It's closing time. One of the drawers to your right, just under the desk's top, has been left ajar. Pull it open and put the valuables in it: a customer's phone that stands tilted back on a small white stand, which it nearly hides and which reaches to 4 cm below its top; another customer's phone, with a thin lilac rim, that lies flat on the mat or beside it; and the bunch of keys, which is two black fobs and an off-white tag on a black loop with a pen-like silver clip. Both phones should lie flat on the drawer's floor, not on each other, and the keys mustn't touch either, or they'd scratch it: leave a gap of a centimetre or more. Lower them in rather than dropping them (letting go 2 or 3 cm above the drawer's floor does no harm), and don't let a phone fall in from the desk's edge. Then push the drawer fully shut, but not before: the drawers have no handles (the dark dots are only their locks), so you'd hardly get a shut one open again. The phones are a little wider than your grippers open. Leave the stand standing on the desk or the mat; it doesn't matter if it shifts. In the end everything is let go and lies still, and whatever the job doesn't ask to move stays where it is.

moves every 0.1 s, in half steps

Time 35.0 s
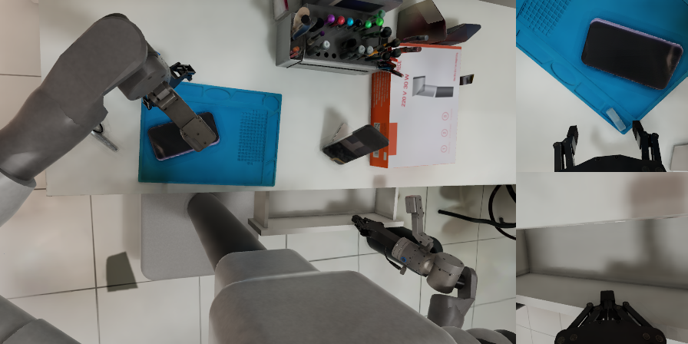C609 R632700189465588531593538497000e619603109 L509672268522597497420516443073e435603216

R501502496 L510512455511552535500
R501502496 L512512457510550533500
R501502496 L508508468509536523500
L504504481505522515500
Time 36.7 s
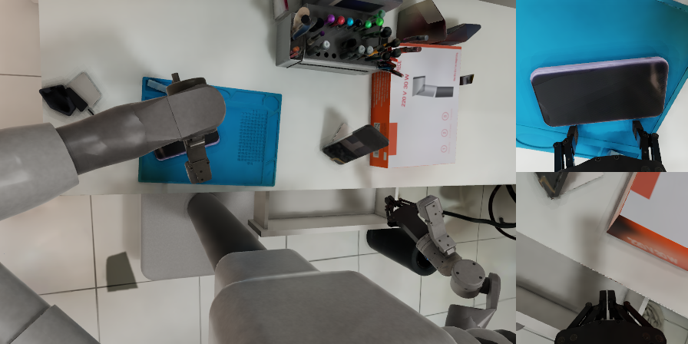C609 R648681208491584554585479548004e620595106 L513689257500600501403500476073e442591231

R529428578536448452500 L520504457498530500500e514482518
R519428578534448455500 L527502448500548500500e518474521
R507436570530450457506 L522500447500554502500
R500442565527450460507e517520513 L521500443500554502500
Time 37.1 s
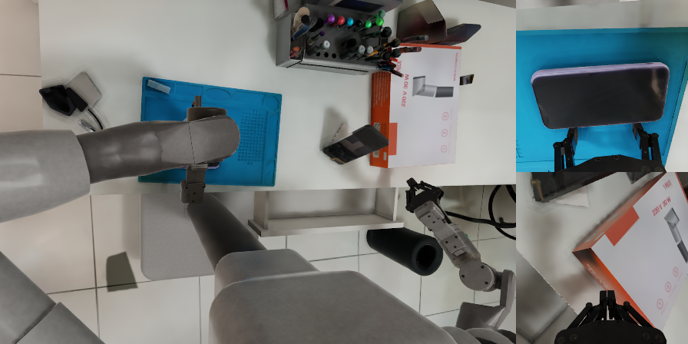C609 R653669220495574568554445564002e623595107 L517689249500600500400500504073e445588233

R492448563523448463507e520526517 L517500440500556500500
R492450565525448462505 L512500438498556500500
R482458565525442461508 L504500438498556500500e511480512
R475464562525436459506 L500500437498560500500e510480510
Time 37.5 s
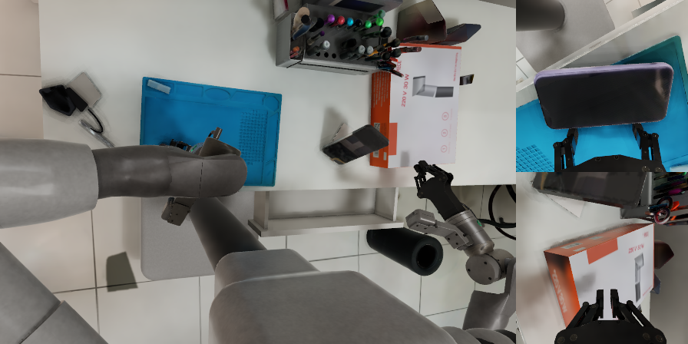C609 R650660233484564575500424565011e631600112 L520689235500600500413500549073e447586235

R467470559523430461511 L492500451498548502500
R464476554519428464509 L495500462500534500500
R459474551515426464514 L498500480500516500500
R456474547514426467510 L498500490
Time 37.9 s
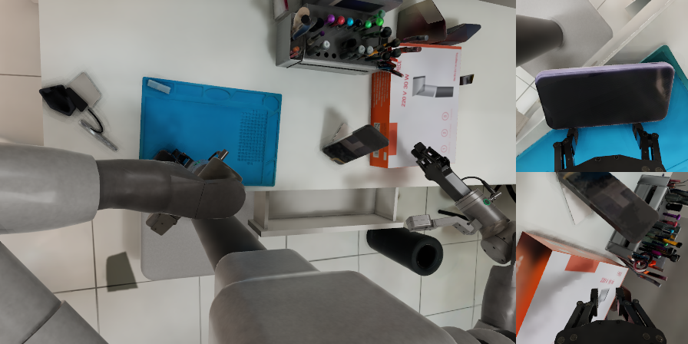C609 R644657241465562570454424545024e643602121 L519689229500600500424500565073e447585236

R455472541510426469513
R456472535507430472508e594452584
R457472531505432473510e594426588
R459482518501432473507 Le505488507
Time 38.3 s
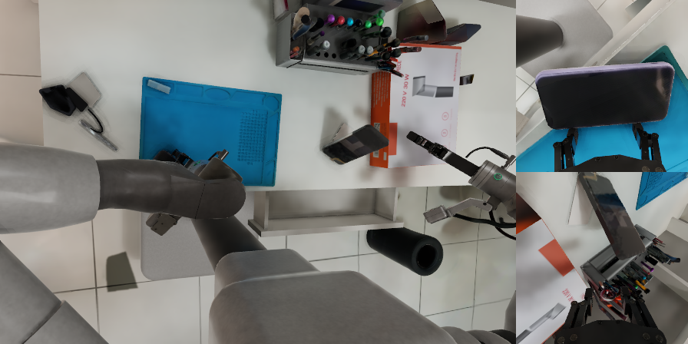C609 R635652248447570548422438504039e662593140 L519689229500600500424500565073e448585236

R460484514497432474509 Le507486507
R461484512497434474506e556418609
R463484509497434476506e541418608
R465492501493434475500
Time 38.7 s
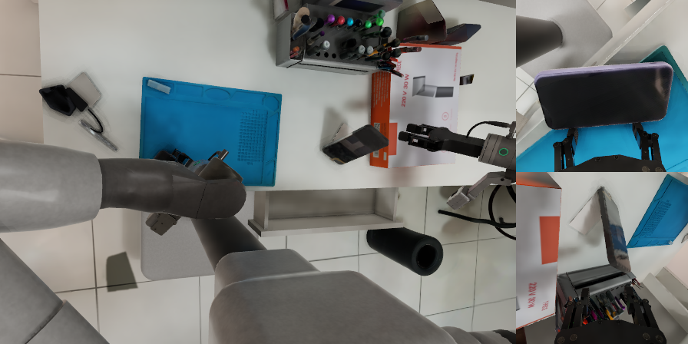C609 R628650250445581519419453465048e672578161 L519689229500600500424500565073e448584237

R469494500493436475500
R469494498493438477500
R475496495494444479500
R478496494494448481500
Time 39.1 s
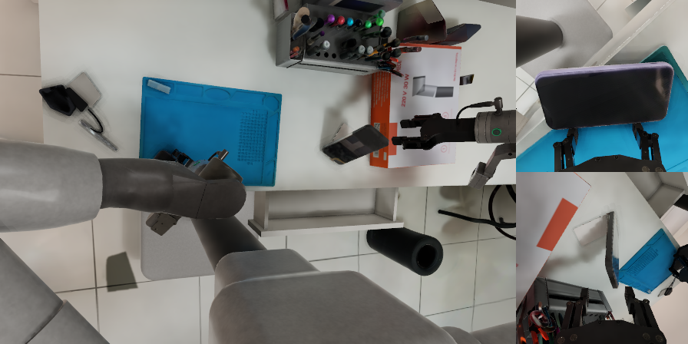C609 R624649249457590493434464435049e673568180 L519689229500600500424500565073e448583237

R483498495495458485500
R485496497495466487500
R489496498497482493500
R492496500
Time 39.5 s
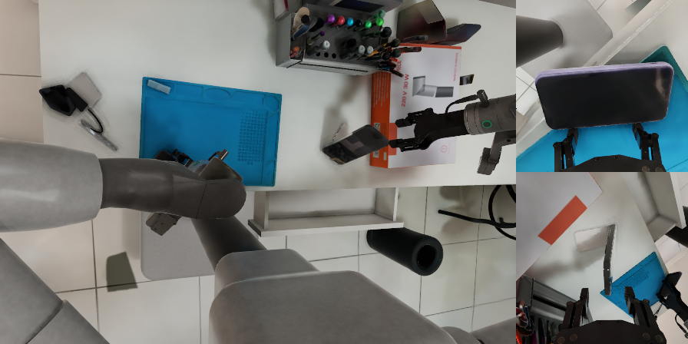C609 R622649248467593483445466424049e671564189 L519689229500600500424500565073e449583237

R496498499
R496496499
R496496499
R496496499
R496498499
hold
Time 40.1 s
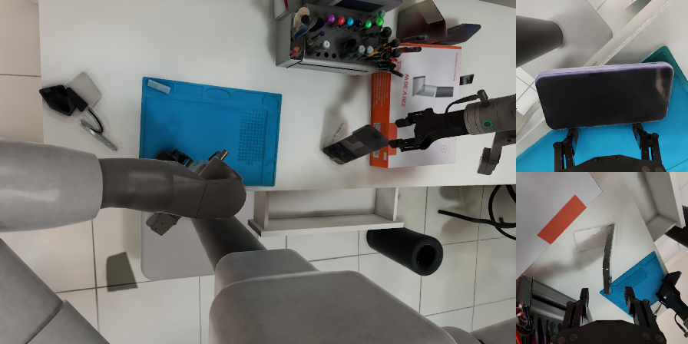C609 R622649248466593483445466424049e671564189 L519689229500600500424500565073e449583237

hold
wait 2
R498506498 L503496506
R495512497 L508494509
R490530492500498502500 L511478512498498492500
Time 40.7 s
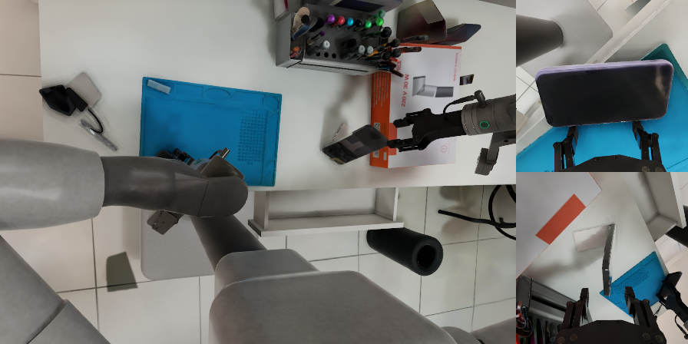C609 R621651248466593484445467424049e671564190 L520688230501600499424501565073e447583236

R485544487 L509462515499496484500
R482546481500498500496 L501456506495490473500
R482544479e498498509 L495456495491484463500
R479524476500496502477e500496500 L490468492490478459500
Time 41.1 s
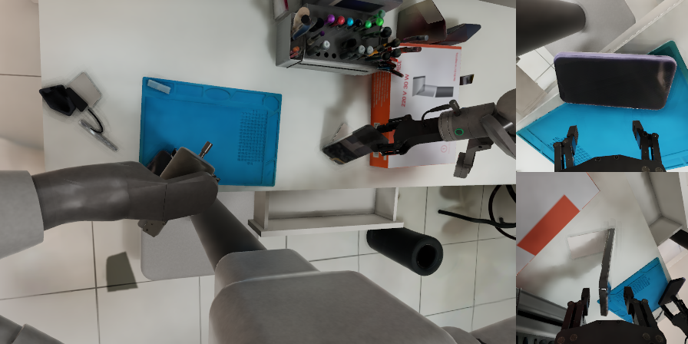C609 R618659245466593484446467423046e671565191 L520681230519598495422518559073e436579226

R482504473500498500479 L492476489490476459500
R486494480500500500479 L488484482488476461494
R488492482500500500488 L486486478489476463494
R495494493500500500478 L483486477491474465494
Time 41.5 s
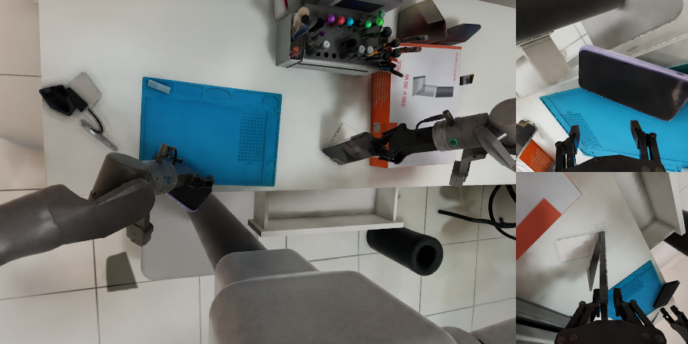C609 R615659241466593483446467422018e671565188 L519676228548587495423546544068e422579204

R498498498500500502482 L481486475493472465500
R500500502500500500491 L477486466492468461495
R500500502500500500491 L474484460494464458500
R500500502500500500491 L466486452496458460495
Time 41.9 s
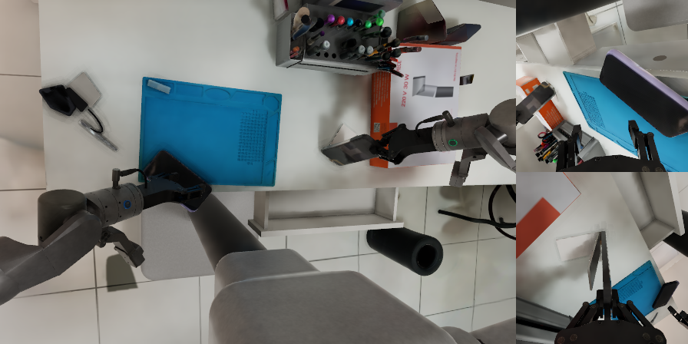C609 R615659240466593483447467422010e671565188 L516671222575565509434572524062e416576179

L465488446497454462500
L469498443495454464500e504468467
L470506443497456466500e498484521
L478522437494460467500
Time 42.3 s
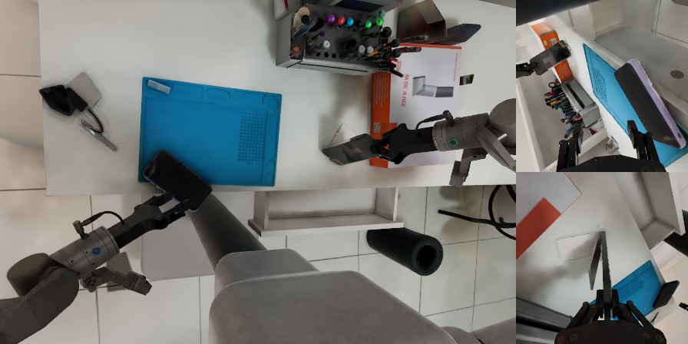C609 R615659241466593483447467422010e671565188 L510668215583541538453588505060e417574174

L483532436492460467500
L494542438492462469495
L502548435492464471495
L513550440495470474500e541640521
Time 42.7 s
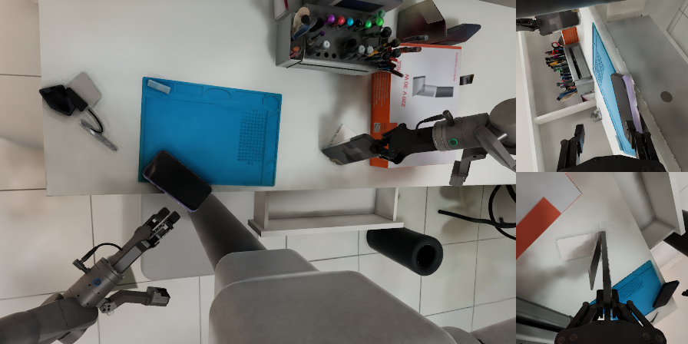C609 R615659241466593483447467422010e671565188 L507674208576525560473596493056e420593193

L517550452495472476500e538618466
L512544475497474482500
L517538484499480486500
L511522494500490492500
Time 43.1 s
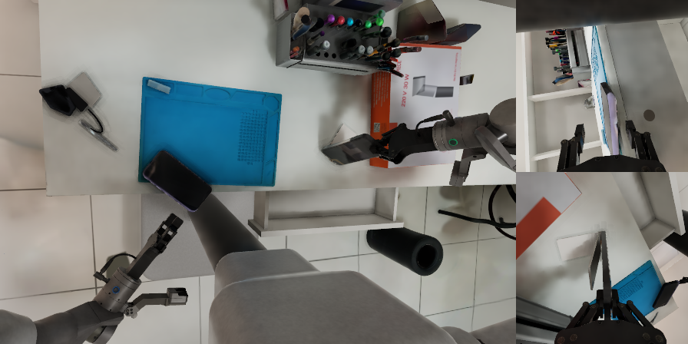C609 R615659241466593483447467422010e671565188 L510683203567516573489599489055e428613187

L503508495
hold
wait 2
R500480498
R500458498
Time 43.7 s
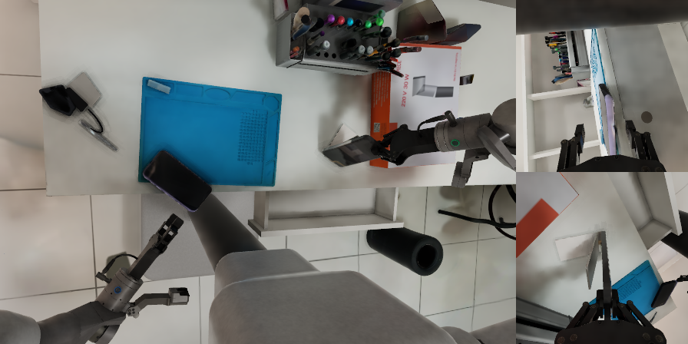C609 R615656240466592482447466423010e672565187 L511684202566515574490599488055e428614185

R491454487499510506491
R484460472498518511491
R479482453493530518491
R473498444490540522491
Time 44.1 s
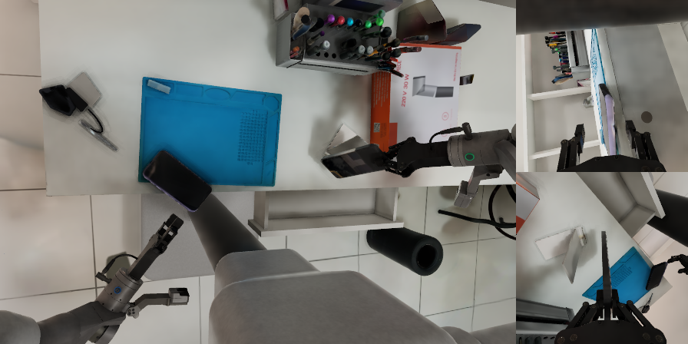C609 R612650235457589485440459431010e673569177 L511684202566515574490599488055e428614185

R477514435487548527491
R476520431486550531491
R478524427486552531491
R477524425486552533491
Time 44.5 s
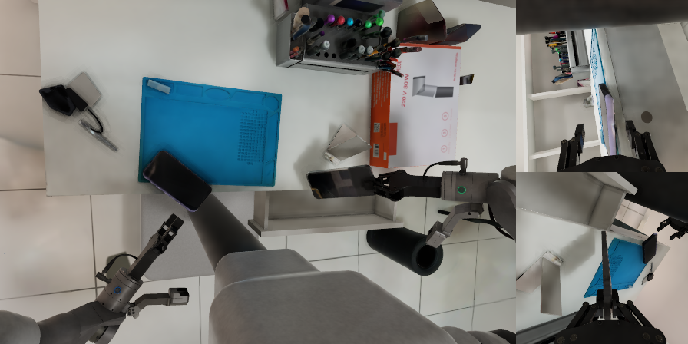C609 R607654220434575499430438464010e667584147 L511684202566515574490599488055e428614185

R475526421486552533491
R474530417488554533491e419486367
R467546417484544523491e430470402
R468564410474534511491
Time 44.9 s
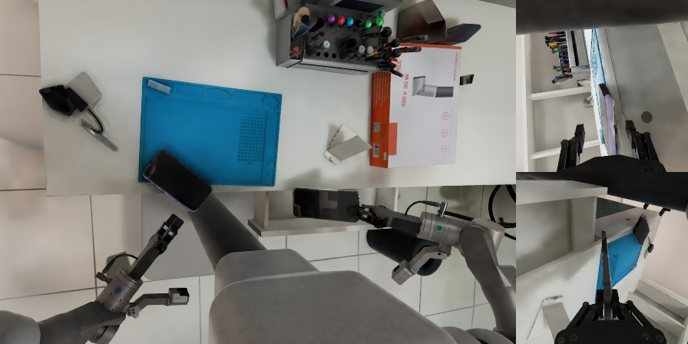C609 R602663204424563517436424494010e653586123 L511684202566515574490599488055e428614185

R481562443481524506491
R500562469488518500491
R508566488496510499491
R500562500
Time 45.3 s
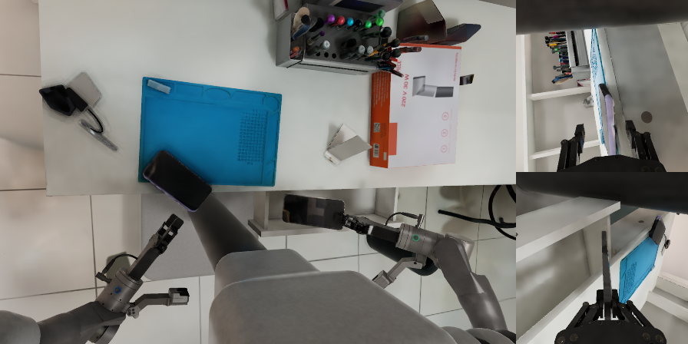C609 R602676198426564521436423507010e649588120 L511684202566515574490599488055e428614185

R491562504502496500491
R483562505504494499491
R480558504504492501491
R482556503502492502491
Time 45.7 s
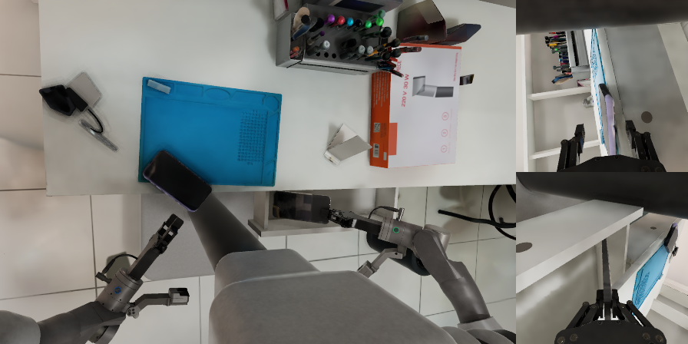C609 R600689198425564519435424502010e652595125 L511684202566515574490599488055e428614185

R484550503
R487546505500496502491e512526528
R491536504e511518524
R496528503
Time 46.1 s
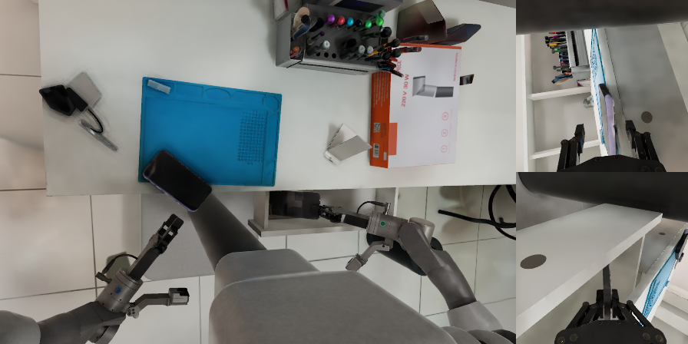C609 R598697199425563518436423501010e654600130 L511684202566515574490599488055e428614185

R496514501
R496502501
R496498501
R496498501
R496498501
R496498501
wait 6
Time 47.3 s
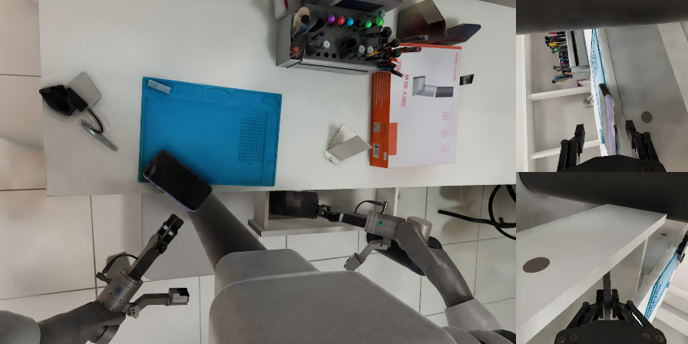C609 R598699199424563517436423501010e654601131 L511684202566515574490599488055e428614185

R500500500502500500540 L505500505
R500500500502500500540 L508502511
R502502498500500498540 L519502523
R502502498498500498535 L529502533e500502488
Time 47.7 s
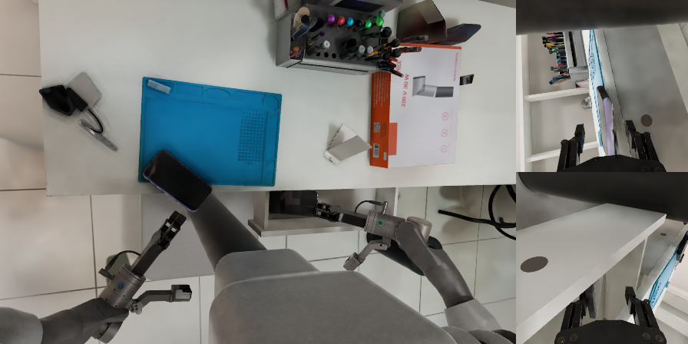C609 R598699199424563518436423500056e654601131 L513685204566516573490599488055e429615186

R502502498500500500522 L529500535e499502484
R502502502500500500510 L518504531
R502502500 L516502519
L513498516
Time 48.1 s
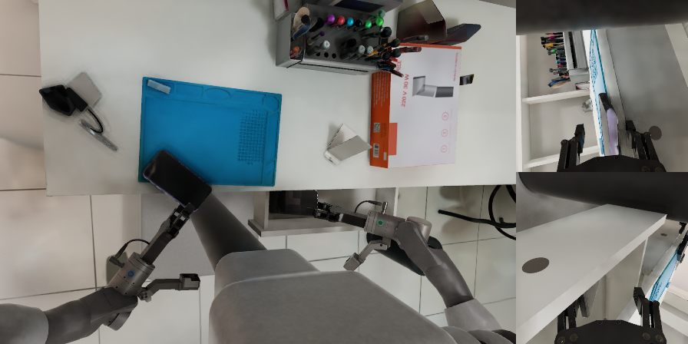C609 R598699199424563517436423500071e654601131 L517685209566516574490599488055e429615184

R502504500 L506498509500500500460
R504508499 L503498506502498500460e497498482
R508518500 L503498504502500500460e496498478
R513526502 L498502500500500502476
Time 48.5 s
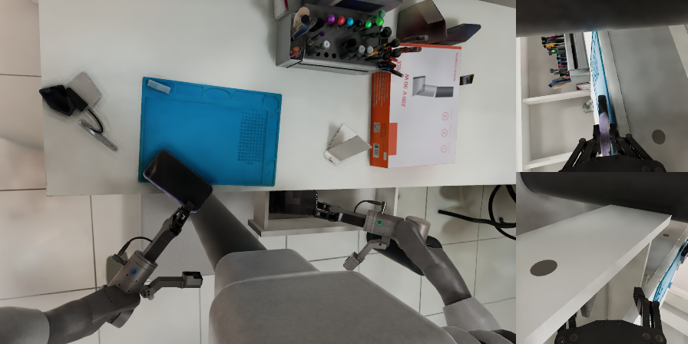C609 R599701198424563517436423501071e654602132 L518685210566516574490599488012e429615182

R516530501 L496500501500500502489
R516530501 L500498500500500500489
R522522498 L500498502502500500489
R526512499
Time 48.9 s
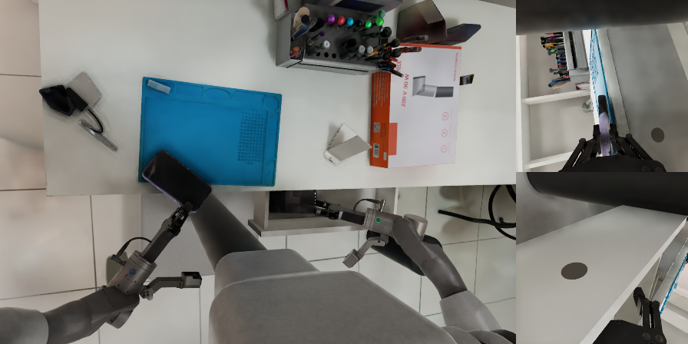C609 R603706198424563517436423501072e654604134 L518685210566516574489599488012e428615182

R532498498 Le497498482
R534488497 Le496496480
R536464495 L496504499
R533442492
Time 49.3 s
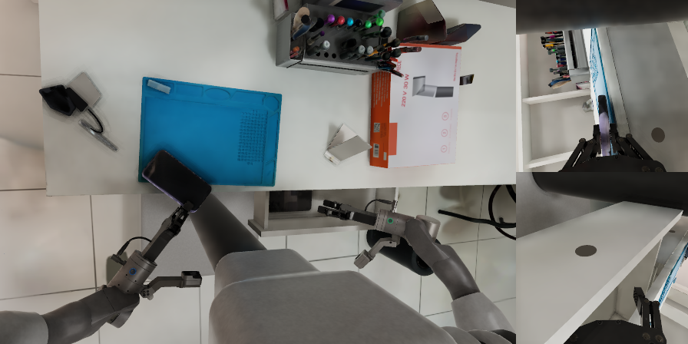C609 R609701198424563518436423500072e657599134 L518685210566516574489599488012e428615180

R529426492e525424493
R529420490e518424490
R524440489
R517456491
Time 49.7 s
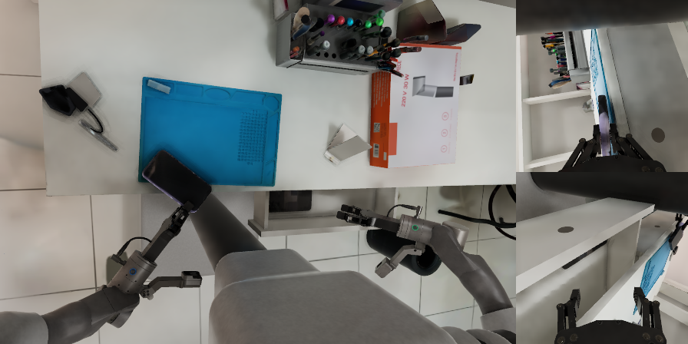C609 R614687197424563518436423500072e660587132 L518685210566516574489599489012e428615180

R507478495 Le497496486
R502494498 Le498496488
hold
hold
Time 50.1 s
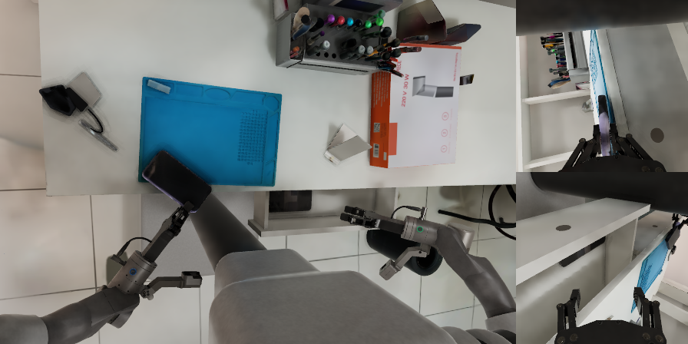C609 R615685197424563517436423500072e660585131 L518686210566516574489599488012e428614179

hold
hold
L500486500
L497476496
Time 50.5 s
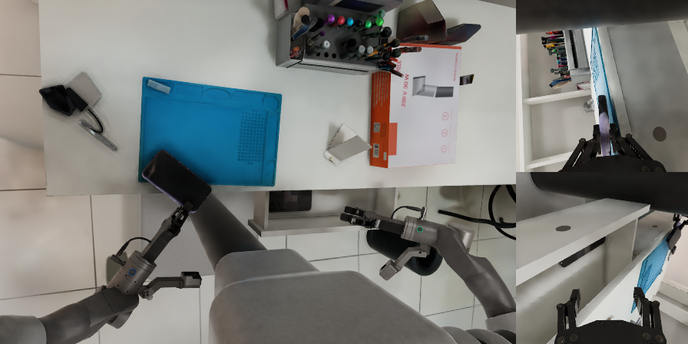C609 R615685197424563517436423500072e660586131 L517684210566515574489599489012e427613179

R482480514500500510500 L504466501499508496490
R463460530500500520500e499522504 L513462506498516492490
R440448548501498528490e503534518 L534462526502530487490
R424442562503500534490 L554466538503544483490
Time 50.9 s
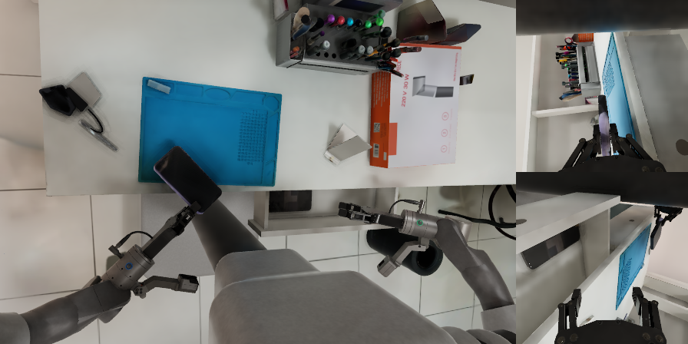C609 R608678202417553517447415502068e660589133 L521678211576512564493599489012e424608182

R415438567501500538488 L568454548507548484490
R410436571502500540493 L579446548507550484490
R414440570501498536490 L587438548507550484490e507502535
R417446567498498533493e507550558 L589436548509550486490e516516540
